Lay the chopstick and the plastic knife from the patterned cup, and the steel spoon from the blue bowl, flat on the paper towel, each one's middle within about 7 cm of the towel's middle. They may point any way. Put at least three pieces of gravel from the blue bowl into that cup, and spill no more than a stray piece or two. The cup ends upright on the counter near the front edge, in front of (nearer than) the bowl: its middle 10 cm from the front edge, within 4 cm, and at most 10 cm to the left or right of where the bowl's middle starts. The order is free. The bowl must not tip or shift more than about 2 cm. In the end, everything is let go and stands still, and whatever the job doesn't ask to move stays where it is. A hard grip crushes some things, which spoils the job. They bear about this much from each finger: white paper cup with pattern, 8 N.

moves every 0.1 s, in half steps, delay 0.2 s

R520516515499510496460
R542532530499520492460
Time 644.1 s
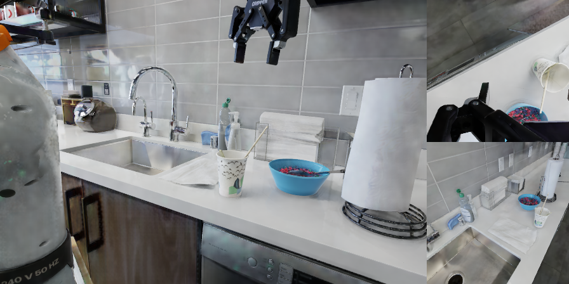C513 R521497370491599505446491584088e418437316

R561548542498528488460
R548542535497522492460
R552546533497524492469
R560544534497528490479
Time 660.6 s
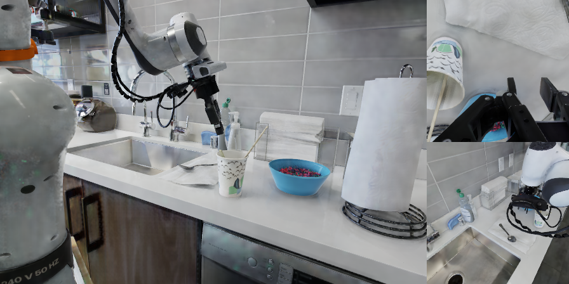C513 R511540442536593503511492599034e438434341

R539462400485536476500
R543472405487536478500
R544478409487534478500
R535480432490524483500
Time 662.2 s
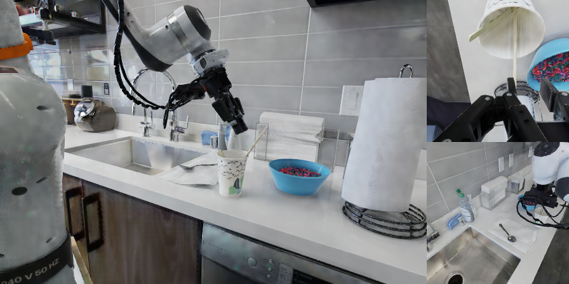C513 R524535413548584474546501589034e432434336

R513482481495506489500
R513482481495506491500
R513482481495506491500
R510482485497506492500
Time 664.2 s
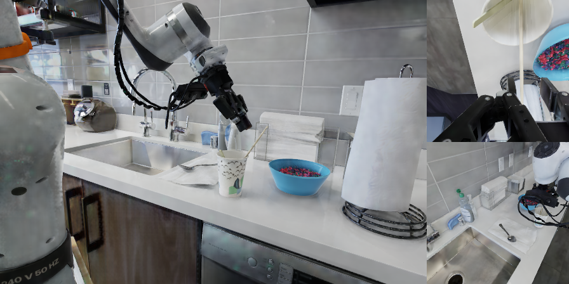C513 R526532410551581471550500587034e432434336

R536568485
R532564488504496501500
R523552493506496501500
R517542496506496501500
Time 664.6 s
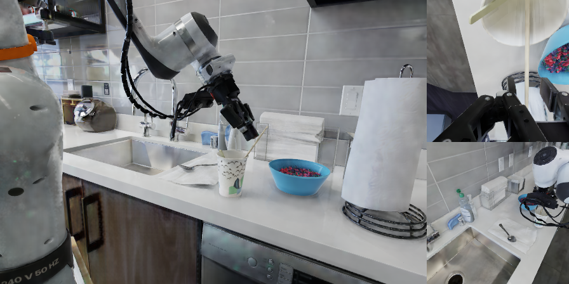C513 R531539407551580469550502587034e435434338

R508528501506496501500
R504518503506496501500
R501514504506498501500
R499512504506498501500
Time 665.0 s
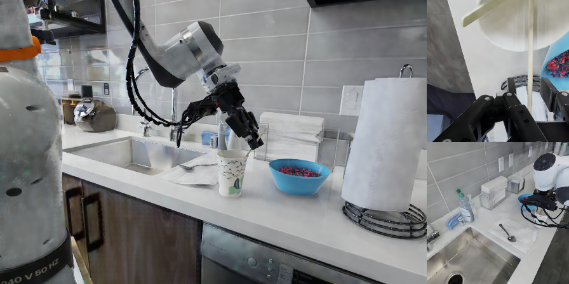C513 R533543406551580469549503587034e438434340

R499512504506498501466
R499512504506498501467
R500512502506498501469
R498508502504498501479
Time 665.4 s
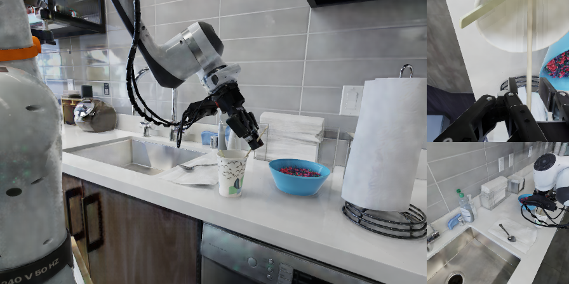C513 R533543406551580470549502587026e438434340

R500488500502498500490
R502468498500498500495
R507432495500498500495
R511398493500498500495
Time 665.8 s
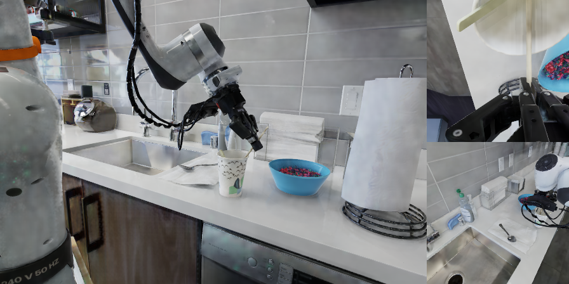C513 R534544406551581471549500587005e438434340

R511368489
R508354485
R502362484
R498380486497500506495
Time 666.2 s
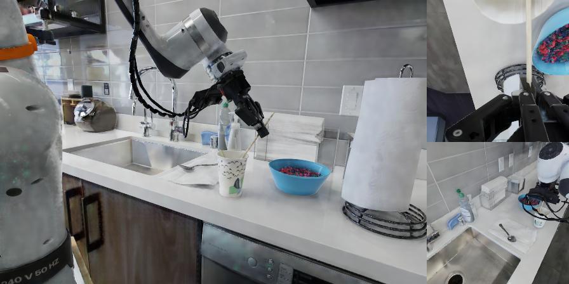C513 R538533406553580473548498588005e434434336

R491414489495500507495
R487440490495500507495
R485466494495500509495
R482482496497500510495
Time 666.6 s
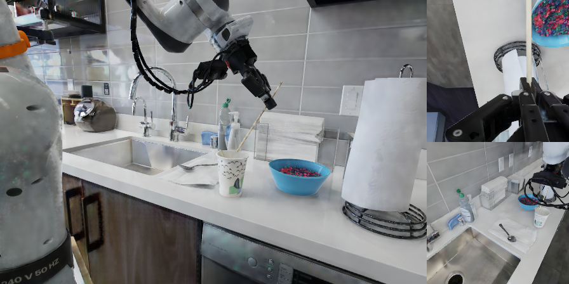C513 R540516404555579473548497588005e430434332

R482488498497502510495
R482490498497502508495
R482490498497500508495
R482490500497500508495
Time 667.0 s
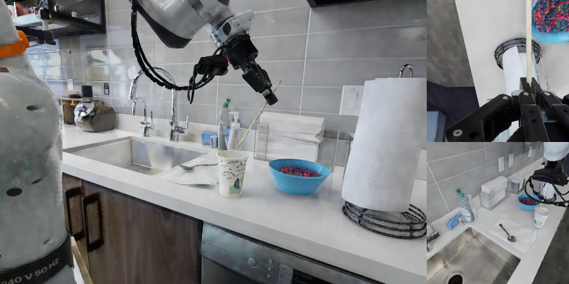C513 R541514404554579473548497588005e429434332

R486490500497500508495
R490490499
R496494497
hold
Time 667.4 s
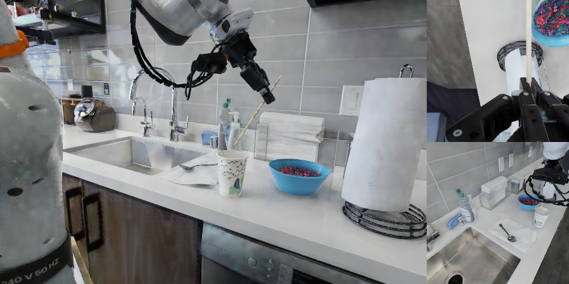C513 R539513404552581472548500588005e429434332

hold
hold
hold
hold
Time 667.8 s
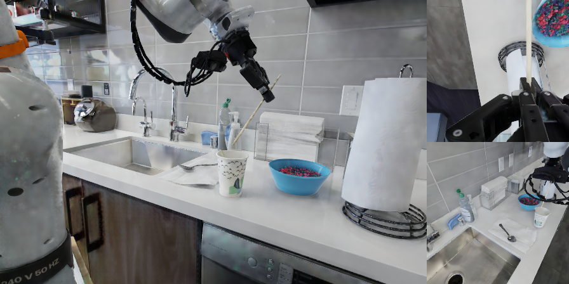C513 R539512404551581472548501588005e429434331

R487514524501490508495
R473524551500482516495
R472528559500480518495
R470532571499476522495
R473536581499472526495
R480534574499476522495
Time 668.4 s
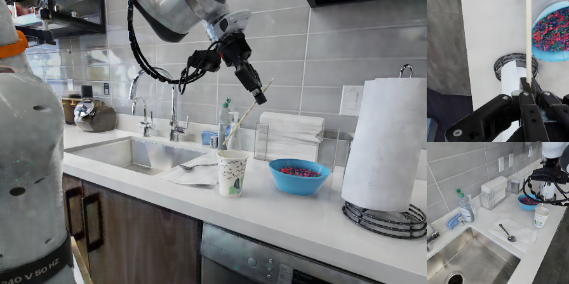C513 R534515408547585475541504591005e430434332

R482536578499474524495
R481540582499474526495
R484536575499476522495
R484542577499476524495
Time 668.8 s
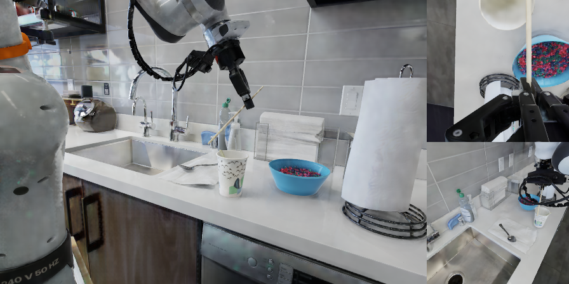C513 R528519418539590480527509596005e433434335

R479546580499472526495
R485542569499476524495
R485548571499476524495
R484556573499474526495
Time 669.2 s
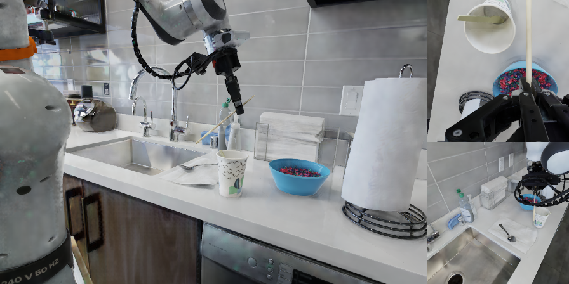C513 R522525428530594484512512598005e438434340

R488550563499478522495
R488558563499476524495
R487564565499474526495
R490558557499478522495
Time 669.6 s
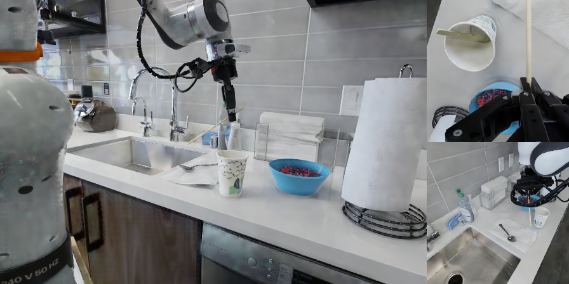C513 R518532437518598487496514599005e444436347

R492564559499476524495
R490572559499474524495
R491566553499478522495
R491572555497478524496
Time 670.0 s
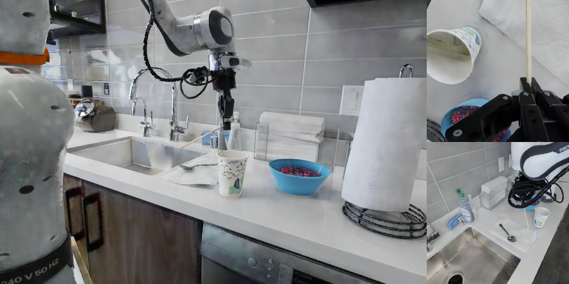C513 R514539443508599488483513598005e449438352

R488578557499476526496
R489570553497478524496
R489574553497476524496
R487578555497474526496
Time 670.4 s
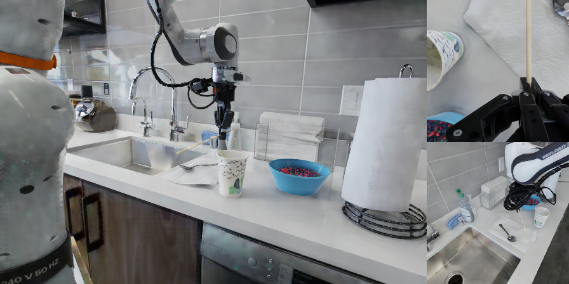C513 R511549450498599488468511594005e455442360

R489568549499478524496
R492572543499478524496
R497572536499480524496
R500568530499482522496
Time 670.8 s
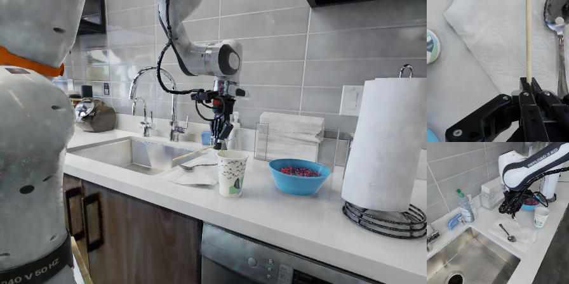C513 R508559456488598486455507589005e461447368

R505556525498486518496
R508548519498492514496
R508540513498496512496
R509534509501498510496
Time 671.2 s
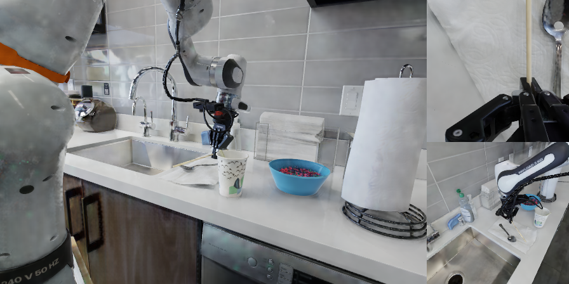C513 R506568459480597483445504583005e466453373

R509530507501498508496
R509528505501500506496
R507528505
R507528505499500506496
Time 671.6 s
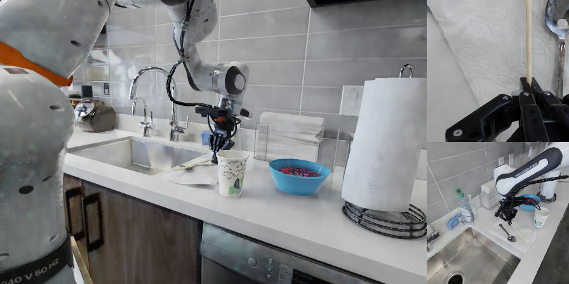C513 R506572460477596482442502581005e469456376

R507528505
R509522505
R509516505
R510512503
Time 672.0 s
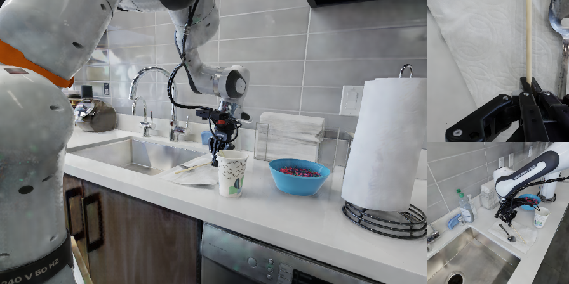C513 R506575460476595481441501580005e470458377

R510508503
R508508503
R508508501
R508508501
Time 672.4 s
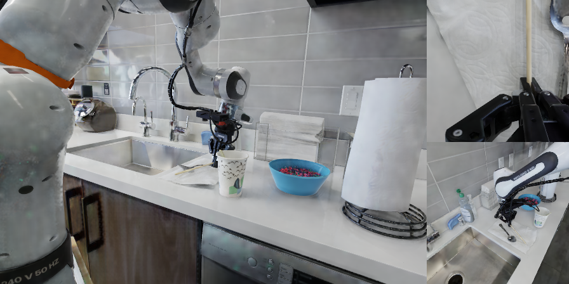C513 R506575460476595481440501580005e471459378

R506506501
R502504500
hold
hold
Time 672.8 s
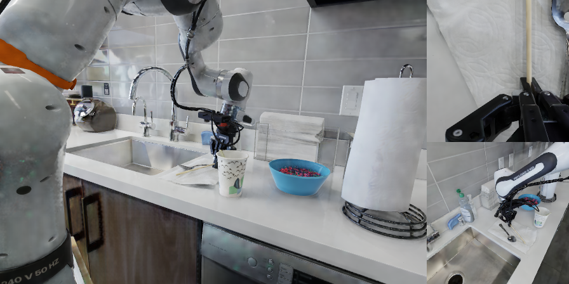C513 R507576460474595482441500581005e472459377

hold
hold
hold
hold
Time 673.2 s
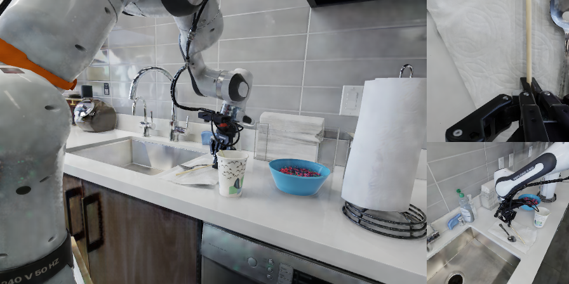C513 R507577461474595482442499581005e472460378

hold
hold
hold
R502498498500498498516
R502498498500500498516
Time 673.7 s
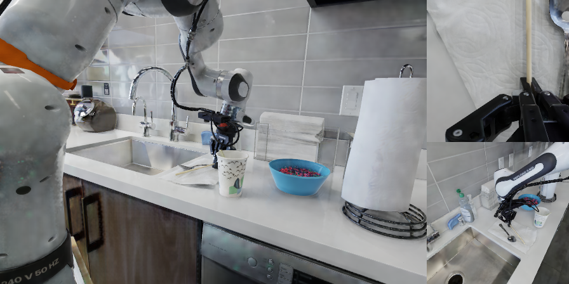C513 R507577461474595482442500581005e472460378

R504478501500500498516
R506460503500498500506
R509420495500496500513
R512390487500492500513
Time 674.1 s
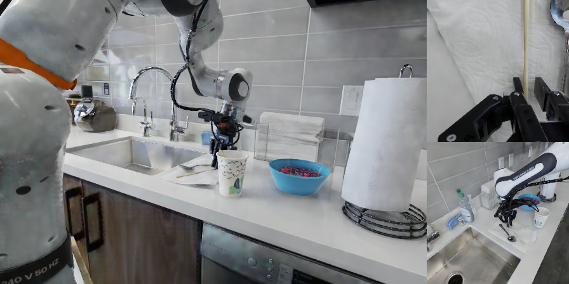C513 R507576461474595482442500581021e472459377

R510380455500490500510
R508382426502488500500
R505394400502488500500
R500406381502488502500
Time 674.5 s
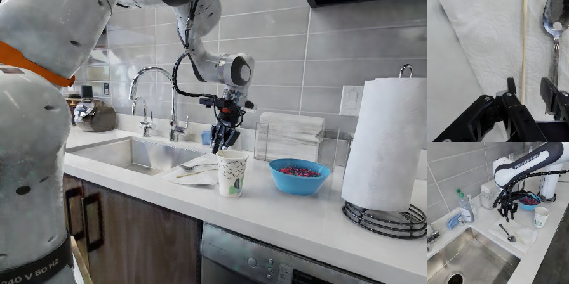C513 R509562459475595480440501580034e470455374

R493414372502488502500
R489420369503486504500
R486438375503488504500
R485454383505488505500
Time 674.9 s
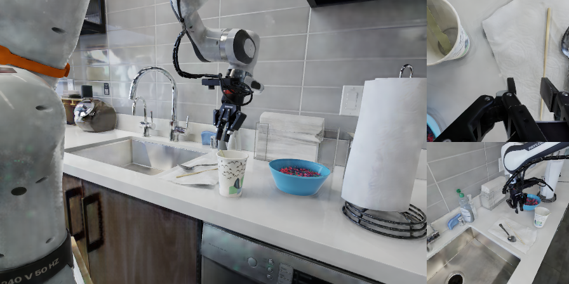C513 R511547444477595477436503577034e463446364

R484470395505490505500
R483488397505490505500
R485502401507492505500
R488510406507492505500
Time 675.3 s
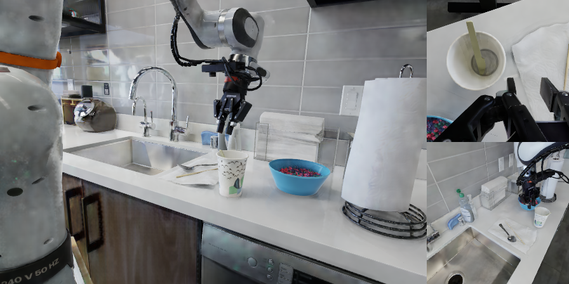C513 R512539428478594475433503574034e456440354

R491512432508494503500
R493514445510494501500
R496516457510494499500
R497516461510494499500
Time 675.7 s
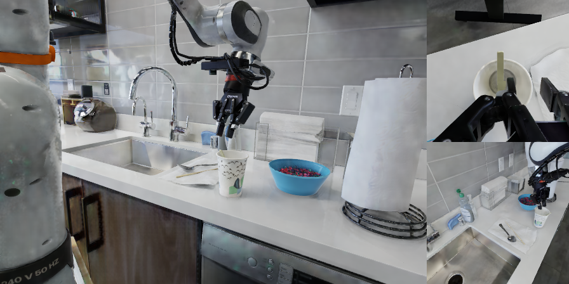C513 R511539415476593473431503572034e451437348

R501516466510494499500
R502514472510494499500
R503512476510496497500
R505512480510496497500
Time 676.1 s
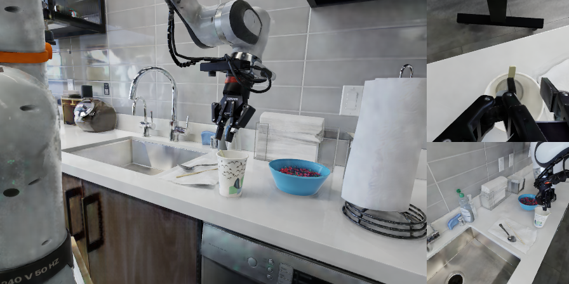C513 R510540409476593473430502571034e448436346

R505510480508496497500
R505510480508494497500
R506510483508494497500
R508508489508494497500
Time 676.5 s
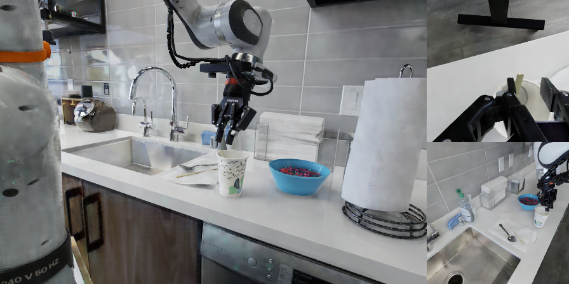C513 R510541406475593473429502571034e447436344

R507508493508496497500
R508506497509496495500
R508506499509496495500
R508506499508496497500
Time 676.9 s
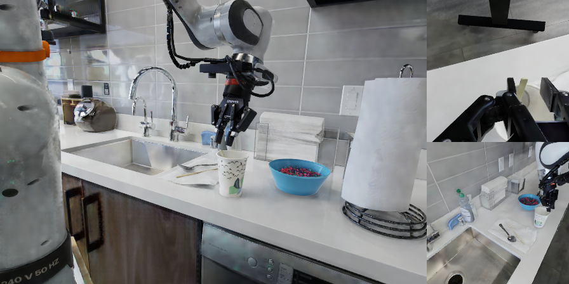C513 R510541404475593473429501570034e446435344

R506506499508496497500
R504504499506498497500
hold
hold
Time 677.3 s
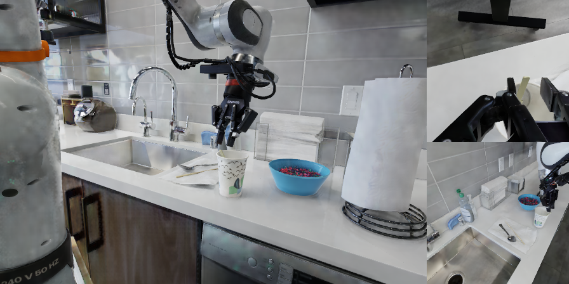C513 R511542404477594475428501570034e445435343

hold
hold
hold
R499502504
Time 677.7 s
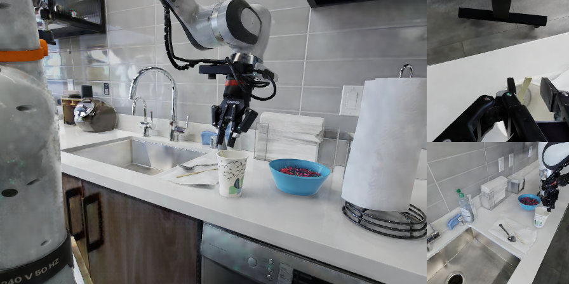C513 R511542403478595476428501569034e444435342

R499502504
R499502504
hold
hold
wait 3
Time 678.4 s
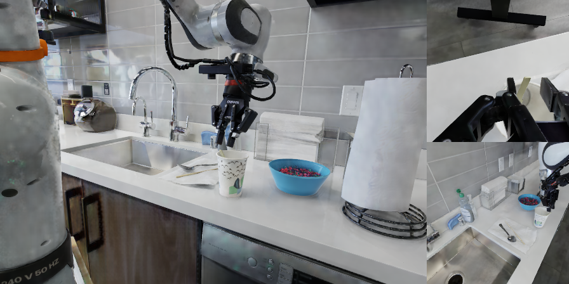C513 R511542404478595477428500569034e444435342

R494514499500506502500
R486526496500514502500
R485534492500512500500
R485536490498510500500
R487528490498506498500
R489520494498506498500
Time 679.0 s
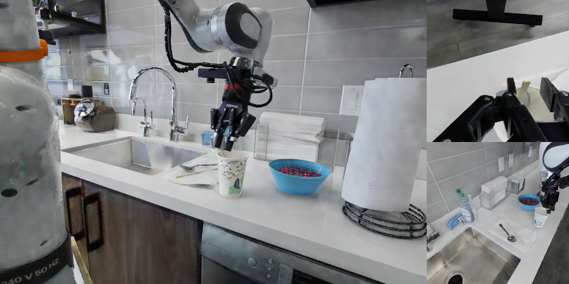C513 R509545403476595478430499572034e444435342

R492510497
R494504499
R496500499
hold
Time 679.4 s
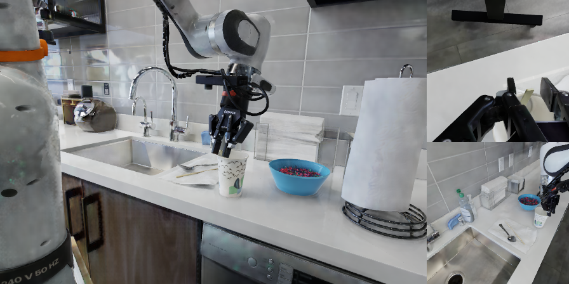C513 R508548402476594478431499573034e444435342

R496498499498502498466
R496498499498502500466
R496498499500500500469
R496498499500500500479
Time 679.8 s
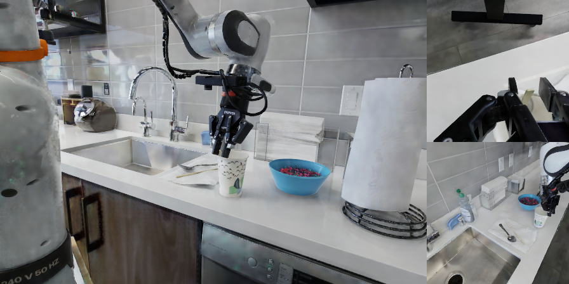C513 R508549402476594478432500574026e444435342

R494480497500500500489
R493464495500500500491
R487430490500498500491
R480400485498498502491
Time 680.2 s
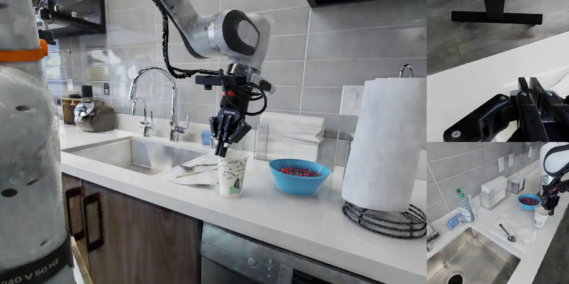C513 R508548402476595479433500574009e443435341

R476374483
R476358483
R480368485
R482382485
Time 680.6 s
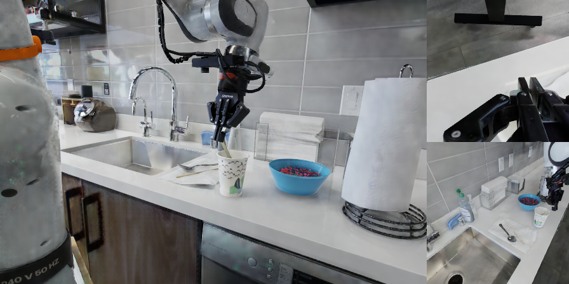C513 R506536400477595478433501574009e438434338

R487414488
R491440491
R497466496499500506491
R499482496499500506491
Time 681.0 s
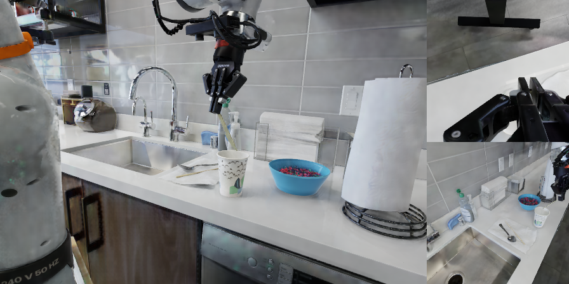C513 R503519399479595479433501574009e432434333

R501488496497500508491
R499490496497500508491
R500490498497498508491
R500490498497498506491
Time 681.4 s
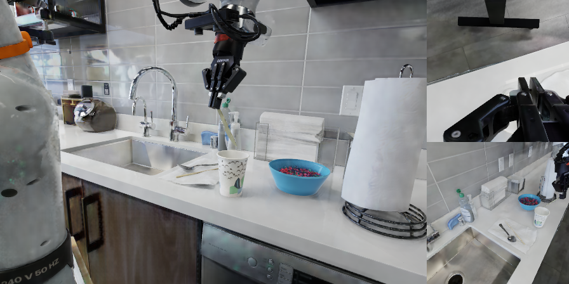C513 R503518398478595479433501574009e431434332

R502492500
R504494503
R504500503
R504502503
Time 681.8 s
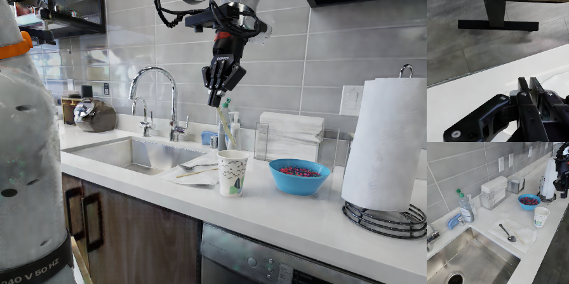C513 R503516398477595478433501574009e431434333

hold
hold
hold
hold
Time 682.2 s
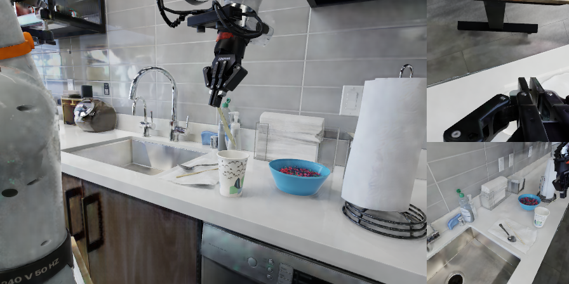C513 R503517398476594478432500573009e433434333

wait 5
R491508525507502493491
R481516554512504485491
R475524579517506478491
R475524565515506480491
R473534565517506478491
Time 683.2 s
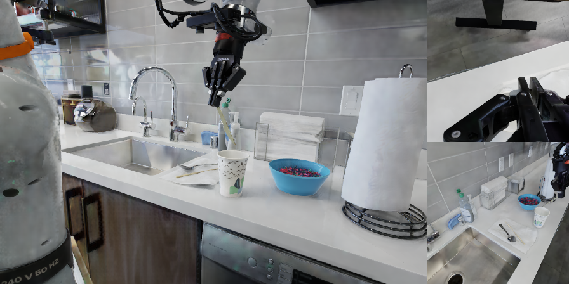C513 R503517402478595480432500573009e433434333

R475542567519508476491
R474550575522510473491
R477542553517508478491
R477552549517508478491
